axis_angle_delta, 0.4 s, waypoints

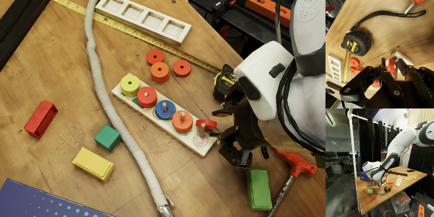R 531 125 44, -5 -45 -89, 79 53 -31, 30. Camera 763 201 546, -34 -30 -89, -66 75 0

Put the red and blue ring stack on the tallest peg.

position: 0.0 -0.1 -0.5; rotation: 0.68 -0.64 -0.35 2.1; gripper: 3.0
